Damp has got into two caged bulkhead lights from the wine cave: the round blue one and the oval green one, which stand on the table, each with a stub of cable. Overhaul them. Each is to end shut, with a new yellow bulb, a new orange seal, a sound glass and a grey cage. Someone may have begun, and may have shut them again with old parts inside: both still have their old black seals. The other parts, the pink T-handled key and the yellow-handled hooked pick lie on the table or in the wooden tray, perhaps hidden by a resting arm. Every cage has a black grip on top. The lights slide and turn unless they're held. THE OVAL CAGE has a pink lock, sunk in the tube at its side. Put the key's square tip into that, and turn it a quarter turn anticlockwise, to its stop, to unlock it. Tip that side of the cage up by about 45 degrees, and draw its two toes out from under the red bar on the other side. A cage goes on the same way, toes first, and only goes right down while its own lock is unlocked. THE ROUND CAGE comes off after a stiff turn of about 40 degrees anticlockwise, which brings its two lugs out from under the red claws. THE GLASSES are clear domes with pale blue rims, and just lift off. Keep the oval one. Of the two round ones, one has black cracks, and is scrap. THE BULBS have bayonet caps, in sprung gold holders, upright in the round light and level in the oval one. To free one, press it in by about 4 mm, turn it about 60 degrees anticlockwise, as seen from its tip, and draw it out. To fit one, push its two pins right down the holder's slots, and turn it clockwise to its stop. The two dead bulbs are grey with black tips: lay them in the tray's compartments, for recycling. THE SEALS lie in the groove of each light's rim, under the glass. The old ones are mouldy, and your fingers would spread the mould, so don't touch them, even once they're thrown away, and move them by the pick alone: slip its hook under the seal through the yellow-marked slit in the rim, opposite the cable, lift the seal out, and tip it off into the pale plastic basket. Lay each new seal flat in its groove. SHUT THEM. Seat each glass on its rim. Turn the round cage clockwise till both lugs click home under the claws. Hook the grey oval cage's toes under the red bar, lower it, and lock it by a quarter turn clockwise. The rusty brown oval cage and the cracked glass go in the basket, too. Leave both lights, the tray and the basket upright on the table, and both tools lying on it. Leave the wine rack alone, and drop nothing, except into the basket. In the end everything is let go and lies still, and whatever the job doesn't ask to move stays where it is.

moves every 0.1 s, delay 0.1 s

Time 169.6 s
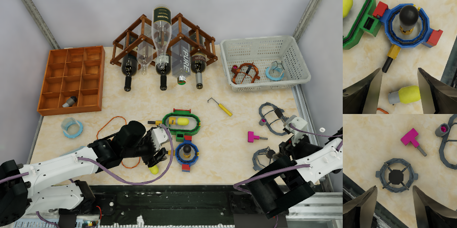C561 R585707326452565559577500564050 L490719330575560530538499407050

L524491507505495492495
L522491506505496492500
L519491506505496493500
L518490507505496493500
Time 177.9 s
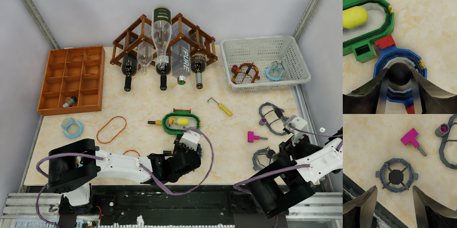C561 R585707326452565559577500564050 L514725337538547580591499458031

L477519495495469506490
L476519495496469506490
L477516494496475506490
L477513494497481505490
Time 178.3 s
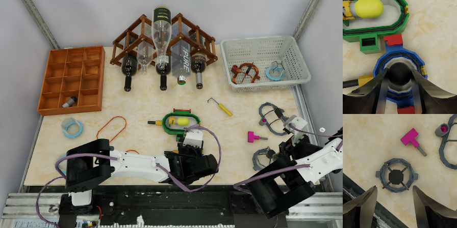C561 R585707326452565559577500564050 L514725338515549586599498484031

L477509494498489505490
L479506494498495506490
L482503494499500507490
L483499495500502508490
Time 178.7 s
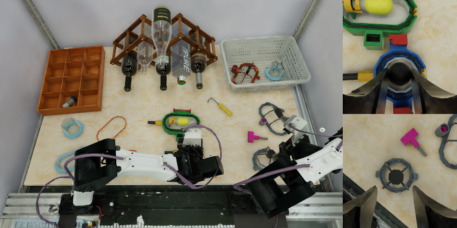C561 R585707326452565559577500564050 L513725338507549587600493496031

L483499495500502508490
L483500495500502508490
L483498495499502508490
L483495495499503508490
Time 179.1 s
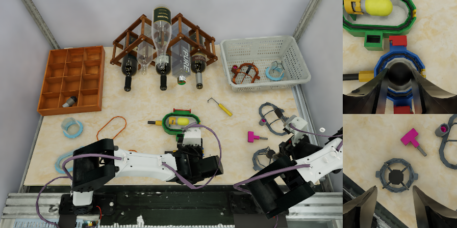C561 R585707326452565559577500564050 L513724338508549587600493495031

L483488495499503508490
L483483495499503508490
L484483496500501508490
L485484497501501507490
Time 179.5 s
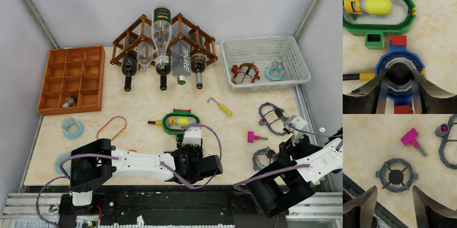C561 R585707326452565559577500564050 L513723337509551586600495493031

L486486499502500506490
L487487499502500505490
L487487499502500505490
L487487499502500505490
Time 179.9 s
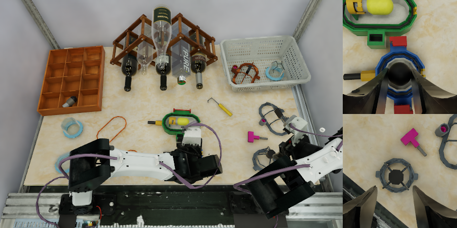C561 R585707326452565559577500564050 L512722337508551585600496492031

L489488499502500505490
L491491500502500504490
L494496501502499503490
L498498502
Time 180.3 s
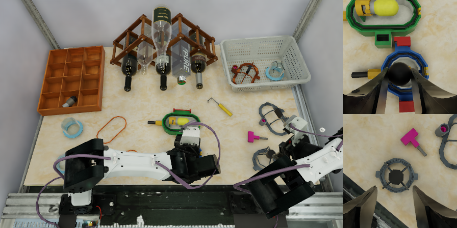C561 R585707326452565559577500564050 L510720336507552585600500491031

L500498502
L502498502
L502500502
L502502501
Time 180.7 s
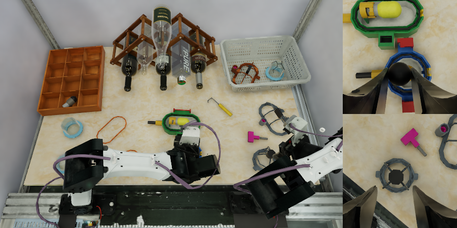C561 R585707326452565559577500564050 L509719336506551586600502492031

L502502501
L502503500
L502503500
L502503500
L502502500
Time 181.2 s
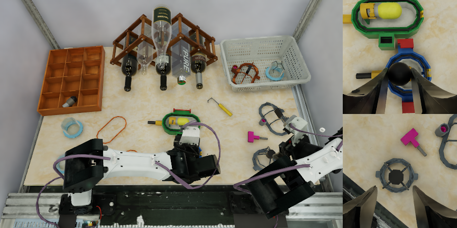C561 R585707326452565559577500564050 L509719336506550586600501492031

L501503500
L501503500
L500503500
L500503500
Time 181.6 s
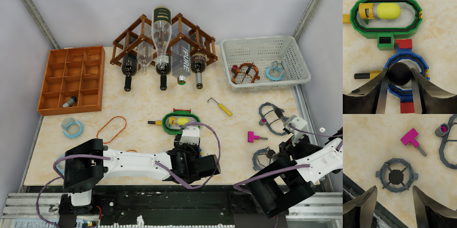C561 R585707326452565559577500564050 L509719336506550586600500493031

L499503500
hold
hold
hold
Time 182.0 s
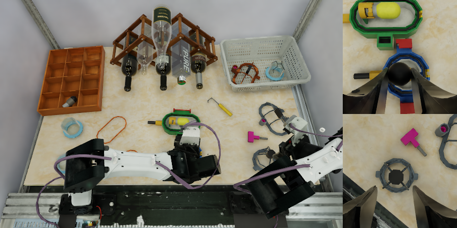C561 R585707326452565559577500564050 L509719336506550586600500493031

R493505512 L504496499500498500490
R487509525 L508491499500497500490
R484512531 L510488498500496500490
R483514537500503500494 L494485504498496501490
R487514541500506501494 L475484511496497503490
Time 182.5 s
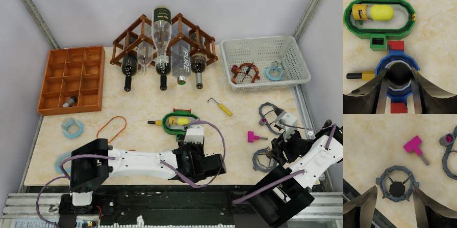C561 R580709331450567555573500568050 L514717336506550586600497495031

R487516546501507501500 L462483517494498504490
R494511536501507500500 L466483514494499502490
R498511537501508499500 L464483514492500501490
R498511539501508497500 L464488513490502502490
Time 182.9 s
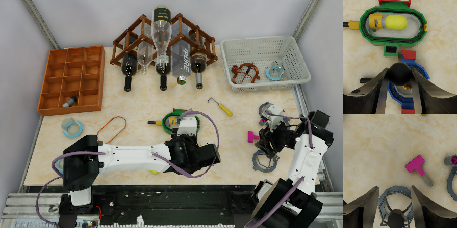C561 R573713340447566554573503568045 L507712342501552586600498500031

R493515544501506496500 L457493515488503503490
R494515536500505497500 L464494513489502502490
R497514539501507496493 L467492513490503501490
R497514542502507496493 L469494512489504500490
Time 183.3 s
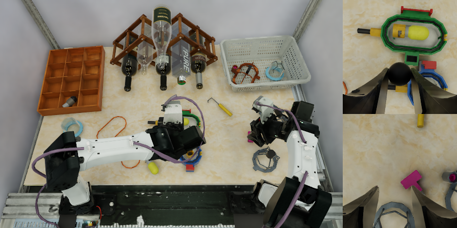C561 R568717349447567553573504568044 L495709348498558582600499503031

R492515546502506496495 L462497514488505501490
R493513539502505496500 L468497512489504500490
R495512541503506496500 L470496512490505499490
R495509544505506495500 L471498511489506499490
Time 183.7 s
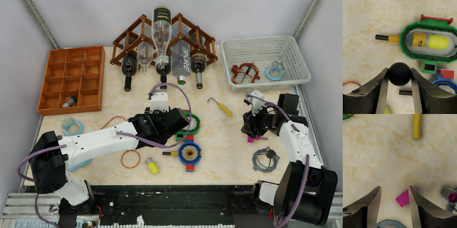C561 R564722357449569551574506567039 L484707355496564577600500505031

R490510550505505495500 L466500513488506499490
R493504545506504495500 L471499511490505499490
R496498548509505495494 L472499510490505498490
R497495549510505496494 L472501509489506499490
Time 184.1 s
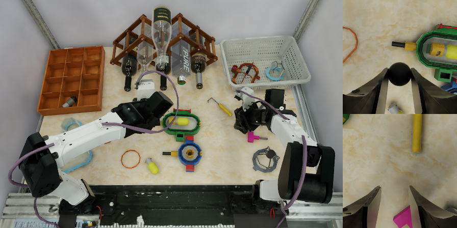C561 R559728364450572548574508566038 L474706361495570571600500507031

R493497551509504496495 L467502512488506498490
R493498543508503497500 L472501509490506498490
R498494533508504497500 L474498508490507498490
R503491525509504497500 L475496509490508497490
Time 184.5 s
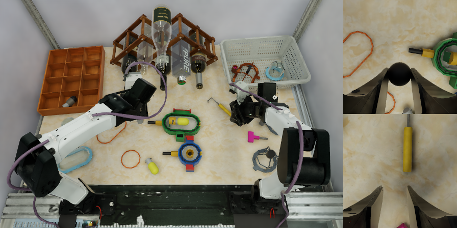C561 R557731373451572548575507566033 L463708367493576565600501509031

R504489522509504497500 L470495513490507497490
R503489520508503497500 L476493513492506496490
R503489519508502497500 L478495513492507497490
R503490518508502497500 L478499513490507497490
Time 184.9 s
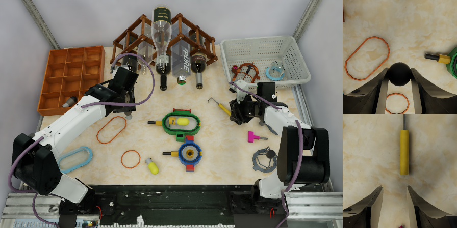C561 R557731374452572550576506565033 L452707373493580559599501510031

R502490517507502497500 L473501516488507497490
R502493513505501498500 L477501513490506497490
R501495508503501499500 L478500511490507497490
R501498504 L478500511490507496490
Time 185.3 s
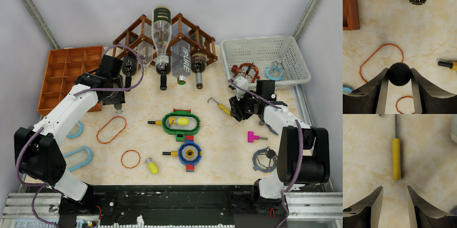C561 R557728378454570555577500564033 L442707379492585552599502512031

L473500516489507496490
R500503498 L477501513491505496490
R500503497 L477503511490506496490
R500503497 L478503510490507495490
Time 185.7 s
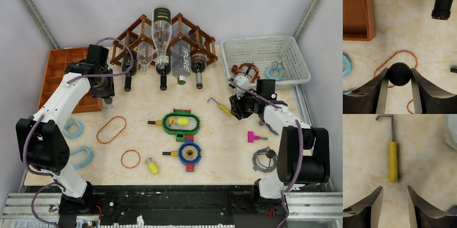C561 R558728379455569556577499563033 L432707385492589545599503512031

R500502498 L474502516490506495490
R500502498 L478502512492505495490
R500502498 L478504510491505496490
R500502498 L479505509490506495490
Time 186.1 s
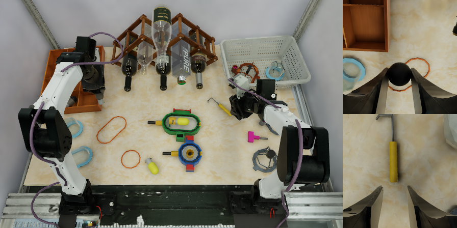C561 R558728379455570556577499563033 L422709392492592538599503513031

R500501498 L474504515490505495490
R500501498 L478505510491505495490
R499501498 L476507507490504495490
R499501498 L478506506489505494490
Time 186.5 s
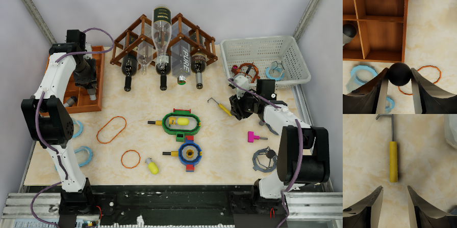C561 R558728379455570556577499563033 L412711398492594532599504513031

R499501498 L474505513490505494490
R499501498 L481506507491504494490
R499501498 L488518497491504494490
R499501498 L498524491492504494490
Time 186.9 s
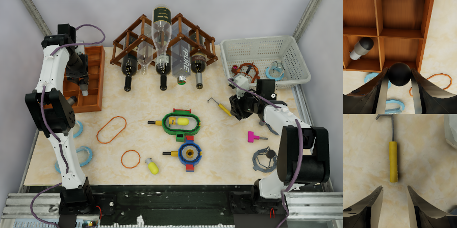C561 R558728379455570556577499563033 L402713405491596526599505514031

R500501498 L503522494495505493490
R500501498 L505526496496504493490
R500501498 L507528498498504494490
L506526498499503494490
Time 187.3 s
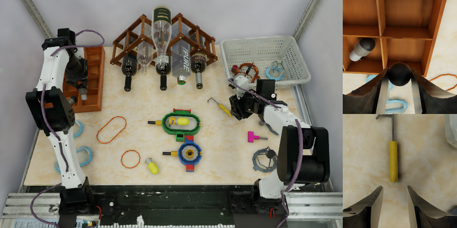C561 R558728379455570556577500563033 L401719403492598521599505512031

L506518500500503494490
L506511502502503494490
L505508503502503494490
L506511500501503494490
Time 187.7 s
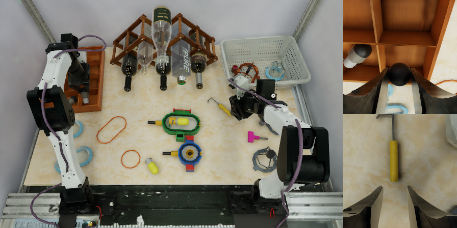C561 R558728379455570555577500563033 L401725403493598520599505512031

L506511499500503494490
L506512498500503494490
L506512498500503494490
L506510498500503494490
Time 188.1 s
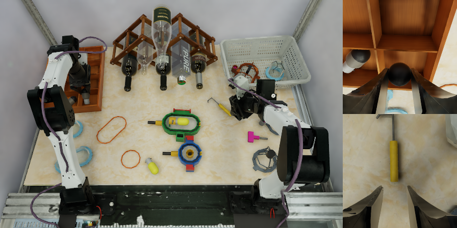C561 R558728379455570555577500563033 L401727403493598520599505512031

L506507498500503494490
L506504498500503494490
L506504497500503494490
L506504496500503494490
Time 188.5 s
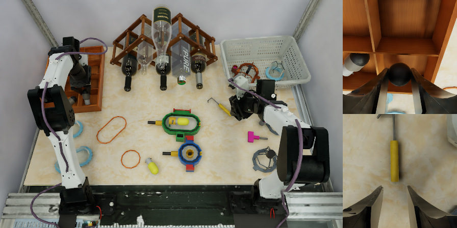C561 R557728378455570555577500564033 L401729404493598521599505512031

L506504496499503494490
L505501497500502495490
L504497500501502496490
L503497500
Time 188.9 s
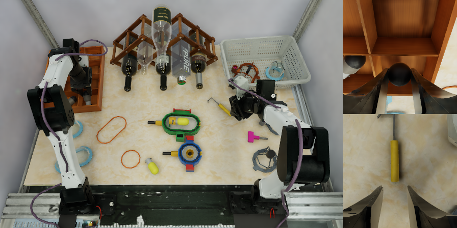C561 R557728378455570555577500564033 L402730403497598519599501510031

L502497500
L501497500
L500497500
L500497500
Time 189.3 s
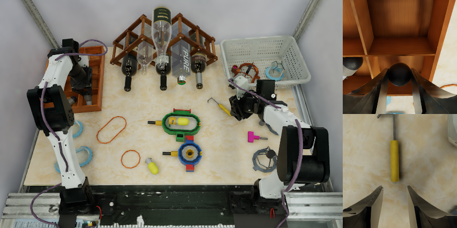C561 R557728378455570555577500564033 L403730403499598520600499509031

L499497500
L499497500
L499497499
L500497500
L499497499
L499497500
L500497500
L499497500
L499497500
L500497499
L500497500
L500498500
L500499500
hold
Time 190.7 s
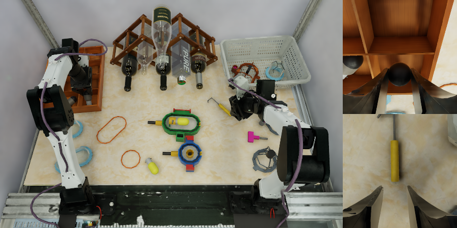C561 R557728378455570555577500564033 L403730403499598520600499509031

hold
R493508507500499500500 L500500500500499500514
R487517515500497500500 L500500500500499500509
R486523517 L500500500500500501508
R488525517
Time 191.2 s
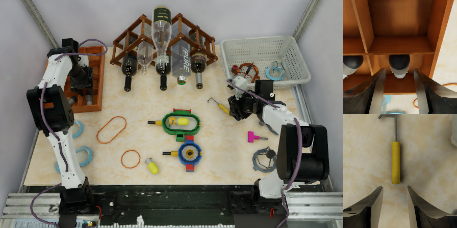C561 R556731379453571553576501565033 L402730403499598520600499509041

R494517516503500500500 L500489500
R499511516505501500500 L500479500
R500510512504502500500 L500469501
R500511508503502500500 L501465502
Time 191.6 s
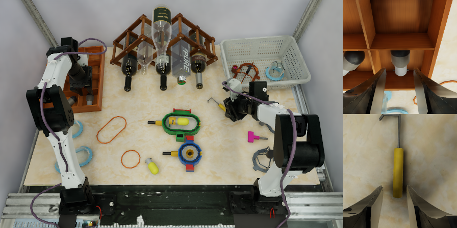C561 R553737381452571552575501567033 L402726403498598520600500509040

R500509506 L501473499
R500505507 L502482495497500499500
R500504507 L501489494496500499500
R500503506 L502493495496500499500
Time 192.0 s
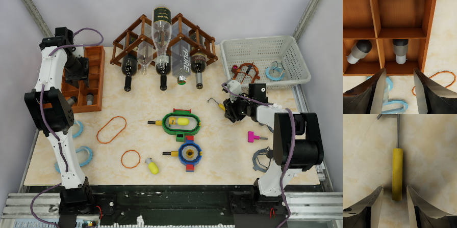C561 R553739382452570554575500566033 L402716404498597523600500509040

R500504505 L502497497496500499500
R500504504 L501501498496500499500
R500504504 L501503499496500499500
R501502503 L501507500495500499500
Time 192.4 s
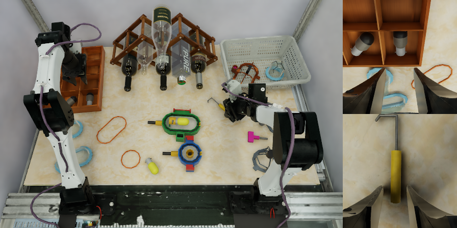C561 R553739382452569554575500566033 L402709403498597524600500509040

R501501502 L501509500495500499500
R502501501 L501513501495500499500
R502501501 L501518500494500499500
R502501500 L501520501494500499500
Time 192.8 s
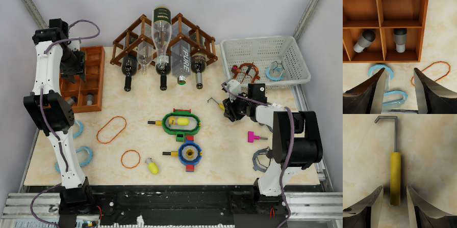C561 R553739383452569555575500566033 L402706403498597525600500509040

L501520503495500499500
L501520503495500499500
L501519503496500499500
L500518503496500499500
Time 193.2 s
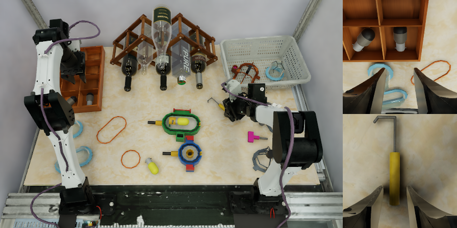C561 R553739383453569555576500566033 L402707403498597523600500509040

L500512501
L500504501
hold
L500497501
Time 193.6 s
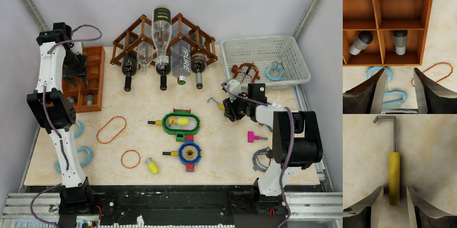C561 R553739383453569555576500566033 L402711403498598519600500509040

L500497500
L500498500
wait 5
R500501500499500500468
R500501500499500500468
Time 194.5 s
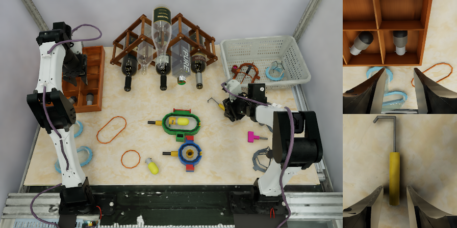C561 R553739383453569555576500565027 L402711403498598520600500509040

R500501499499500500479
R499501499499499500488
R499501499499499500488
R499501499499499500488
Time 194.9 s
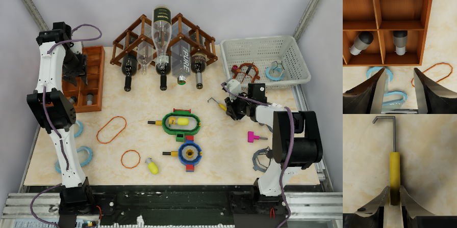C561 R554739383453569555576499565013 L402711403498598520600500509040

R499492499
R499483499
R500467499
R499452500
R499454502503499501490
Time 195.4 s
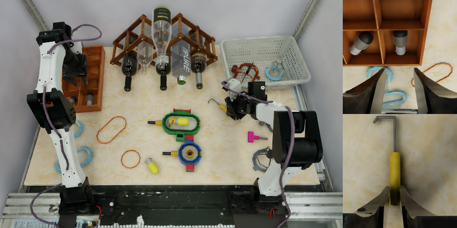C561 R554738382454572551576503565013 L402711403498598520600500509040

R498460506507499501490
R498474505506499501490
R498483503505499501490
R498483505506499501490
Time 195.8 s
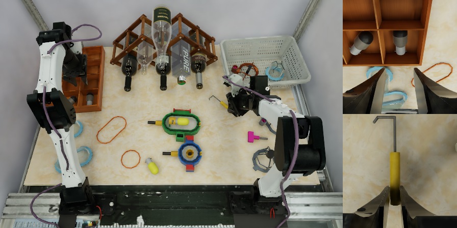C561 R554731381454573550576503565013 L402711403498598520600500509040

R498482508507499501490
R498482509507499501490
R498484508507499501490
R498488507505499501490
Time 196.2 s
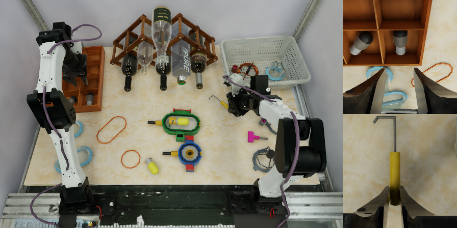C561 R554730381454572552576502565013 L402711403498598520600500509040

R498493506504499501490
R498496505
R498498504
R498499502
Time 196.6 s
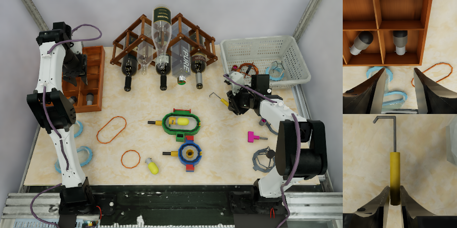C561 R554727383454570554576500565014 L402711403498598520600500509040

R498499501
hold
hold
hold
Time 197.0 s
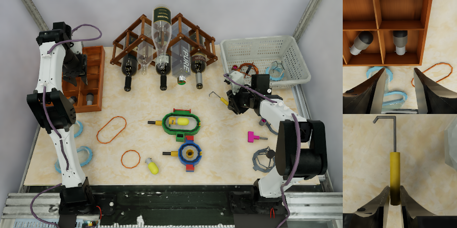C561 R554727383453569555576500565014 L402711403498598520600500509040

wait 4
R487498492497496501490 L506487494502504500500
R474495485495492501490 L512475487504509501500
R466493480493490502490 L515467483506512501500
R462493474491489502490 L519461480507516502500
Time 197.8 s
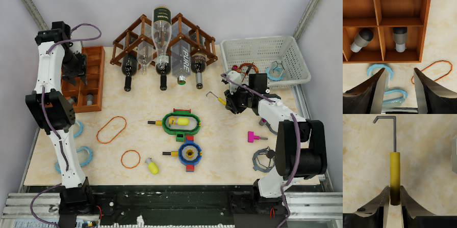C561 R549726383450569552573501569014 L403708401498598521600500507040

R464492471489490502490 L521462483508518502500
R464491469488490502490 L522468484506520501500
R473493473490493502490 L518482488503516501500
R472494471489493502490 L518487486502517500500
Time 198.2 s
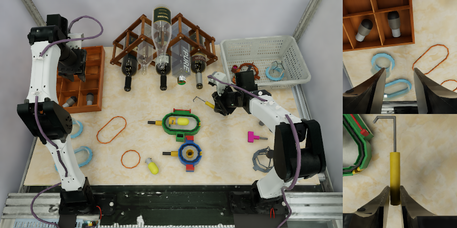C561 R537723377443571541563505578014 L408692395499595531600503494040

R471494469488493502490 L519489482502517501500
R465492468487491502490 L522485479503519501500
R471493473489493502490 L519486485504517500500
R473495472488493501490 L519487488505517500504
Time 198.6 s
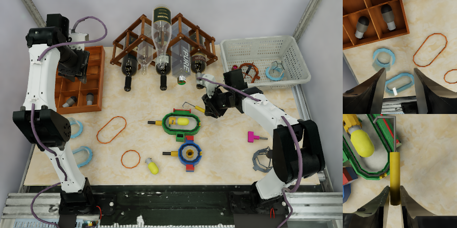C561 R526719371438572531554511584014 L412686389501594534598505481040

R473498471486493501490 L519493488504518500500
R467497468485492501490 L522498486503519501500
R473501472486493501490 L520499491504517500500
R474505470485493500490 L520498492506517500500
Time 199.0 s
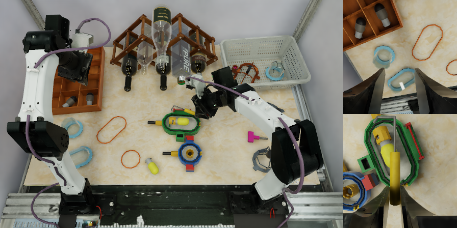C561 R516714366433571521544515588014 L417681383505592538595508468042

R474506470484493499490 L520499492507517501500
R468503468483491499490 L522501490507519501500
R473503472485493499490 L520502494506517500500
R474503471485493499490 L520503495506517500500
